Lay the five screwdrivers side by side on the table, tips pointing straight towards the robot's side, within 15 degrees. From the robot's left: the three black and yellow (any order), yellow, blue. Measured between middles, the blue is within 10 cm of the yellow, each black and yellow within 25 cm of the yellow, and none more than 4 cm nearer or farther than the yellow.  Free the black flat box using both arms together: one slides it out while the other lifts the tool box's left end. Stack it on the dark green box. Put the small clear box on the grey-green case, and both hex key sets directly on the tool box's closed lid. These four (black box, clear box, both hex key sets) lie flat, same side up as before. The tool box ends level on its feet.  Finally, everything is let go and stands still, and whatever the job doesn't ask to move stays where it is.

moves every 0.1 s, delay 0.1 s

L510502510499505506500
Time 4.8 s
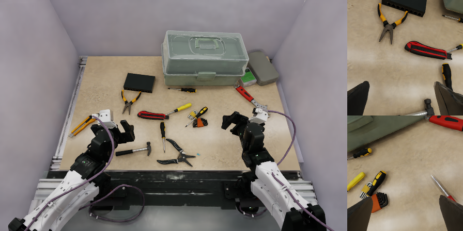C561 R574711361501531595590541486092 L448705352510538592597475500093

L521505520499511513500
L530505530499515518500
L537498536502519519500
L540484540506520517500
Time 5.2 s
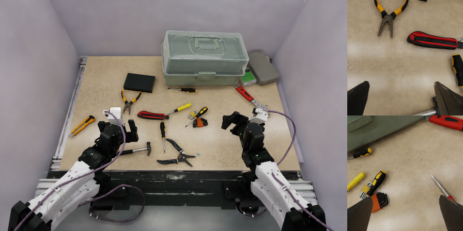C561 R574711361501531595590541486092 L453716356510552585599494491093

L543471545510521514500
L545467547511522513500
L545470547510522514500
L544476545510523515500
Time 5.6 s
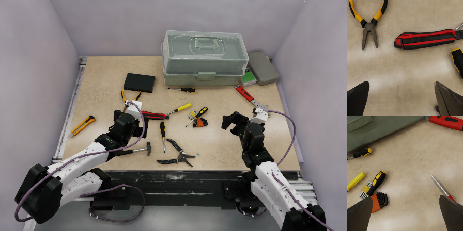C561 R574711361501531595590541486092 L463717366517556581595512472093

L544480544509523515500
L544481543510524515500
L544481544509524515500
L545481544510525514500
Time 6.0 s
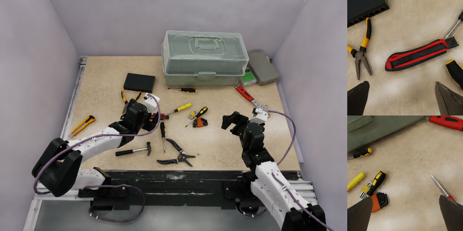C561 R574711361501531595590541486092 L473718376523559577583529453093

L546482543509525515500
L545484542509525515500
L545486541508525515500
L544488540508525515500
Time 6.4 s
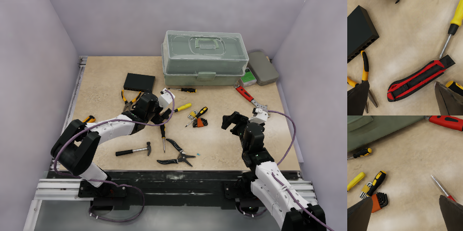C561 R574711361501531595590541486092 L485719387530561573565543438093

L543490539507526516500
L543493537507527516479
L543494536507527516479
L532492525505521511485
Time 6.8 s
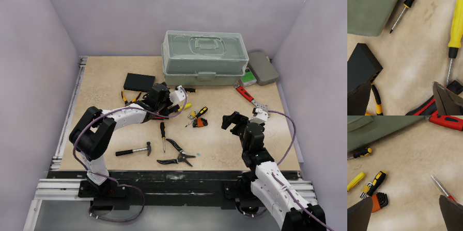C561 R574711361501531595590541486092 L496720398536564568542554427073

L532493524505521511479
L534493525505522511480
L530491523505518508485
L530494522505518508478
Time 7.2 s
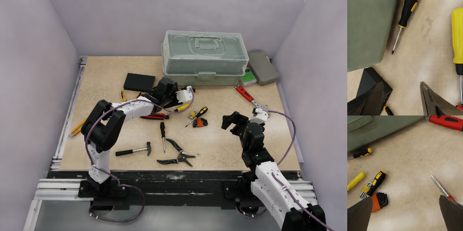C561 R574711361501531595590541486092 L505721406540566564522560423052

L526496518504517509479
L528494521504517508484
L524492516504514505500
L520495511503513505500
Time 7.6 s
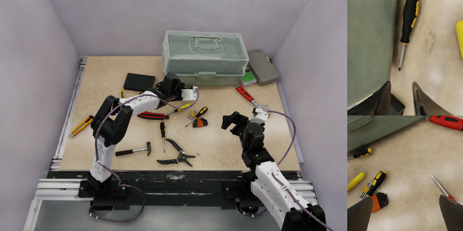C561 R574711361501531595590541486092 L510723411542568560506563423031

L517497508503511504500
L518496511503511503500
L517497510503510502500
L516496509503509501500
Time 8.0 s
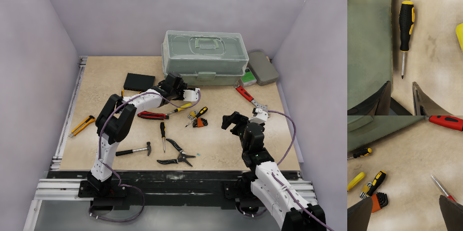C561 R574711361501531595590541486092 L513726412543570556497564423031

L516494509503508501500
L516493510503508500500
L516493510503508500500
L513492508503507499500
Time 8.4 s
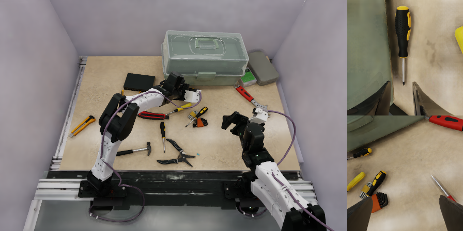C561 R574711361501531595590541486092 L515728414544571555490564424031

L511491506502505499500
L510489505502504498500
L510488505502503498500
L509489505502502497500
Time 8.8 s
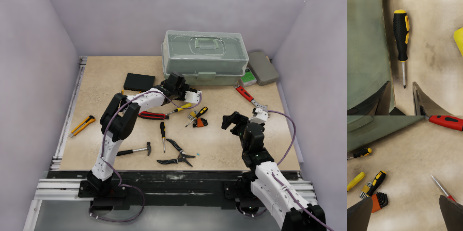C561 R574711361501531595590541486092 L515728414545571554488565425031

L509489505502502497500
L508490504502502498500
L506493503
L503497501
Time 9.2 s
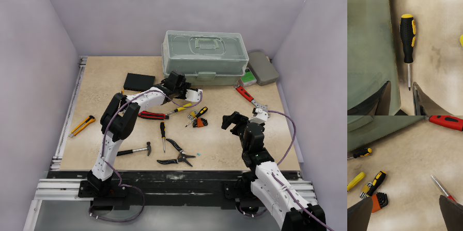C561 R574711361501531595590541486092 L517725415547569555488566426031

hold
L500503498
L500503498
L500502499
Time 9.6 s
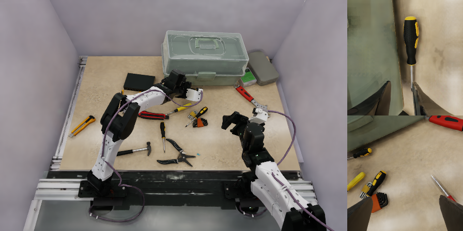C561 R574711361501531595590541486092 L518725415548569554488566426031

hold
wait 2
R514497494497503498487 L502507503500501499500
R528494488495506497487 L505514506500502498500
R538492484492507495491 L508519508500503498500
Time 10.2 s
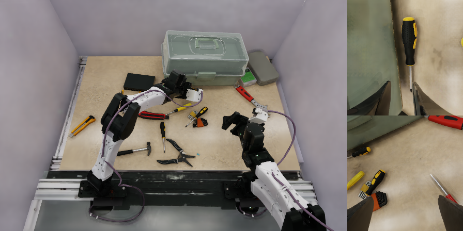C561 R577713359504535594590540482080 L518727415548570553487565425031

R540485483492507494487 L511519511501504497500
R536486483490504493488 L513512514502504496500
R534493481488503494490 L514505516503503495500
R534494479487503494486 L515500517504502495500
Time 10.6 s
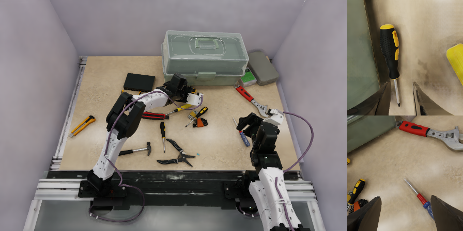C561 R591708354518538590588535467068 L521737416549572549483563424031

R534491479488502494487 L514499517504501496500
R532488481489501493491 L512500516504501497500
R533487482489501493500 L510500514503500497500
R532489482489501494500 L507502511502500498500
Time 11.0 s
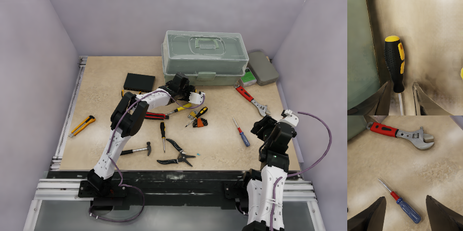C561 R604705348530546583585527455055 L524738420551570550484565425031

R532490483489501494500 L505504508
R520491490492498495500 L503504507
R507493496495495496500 L502503506
R498494501498493497500 L500503505
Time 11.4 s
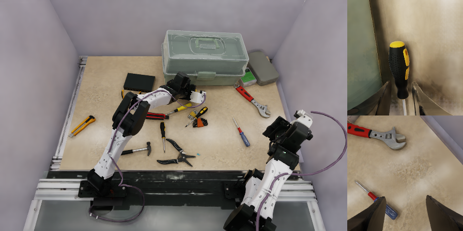C561 R613704343536554576583519447055 L525738421552570550484565426030

R496492503500494498500 L500503504
R498491504501495498500 L500504504501499499470
R498490504501496498500 L500505503501499499470
R499491503501497498500 L500503503501499499480
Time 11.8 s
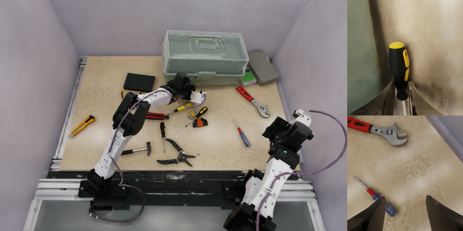C561 R612704343533554577585518451055 L526739421552569550484566426018

R500494502 L498502500500499499483
L497502499499499499483
L497502499499499500483
L498502498
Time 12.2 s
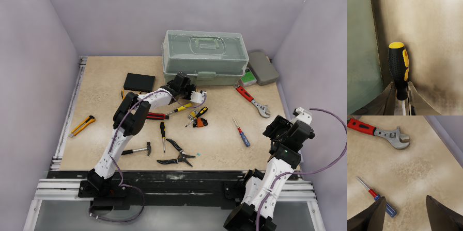C561 R612702343532553578586517453055 L526739422552568551484566427018

L499501498
L499494490
L499487483
L498487484
L496482480
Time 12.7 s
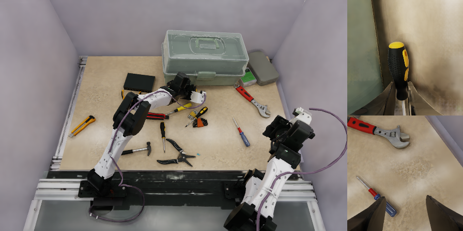C561 R612702343532553578586518453055 L526739421553568551485567427018

L497477479
L497474478
L498474483
L498471487
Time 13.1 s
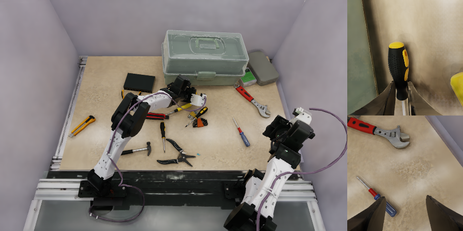C561 R612702343532553578586517453055 L526739415552570549483564425018

L497469491502498499490
L496467492503498499490
L497464492503498498490
L498463492504498498490
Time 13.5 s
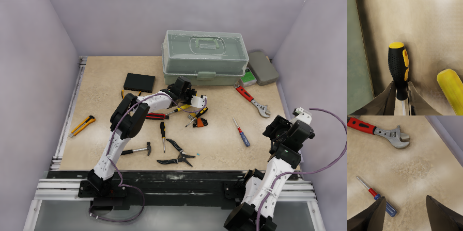C561 R612702343532553578586517453055 L526738413551571548483563424018

L499463492504498498490
L498465493504498498490
L498468496504498498490
L497471498503498498490
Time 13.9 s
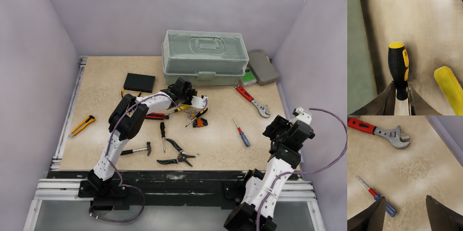C561 R612702343532553578586517453055 L526735411552571548483563424018

L497472499503498498490
L497472499503498499490
L497472499504499499490
L498473500504499498490
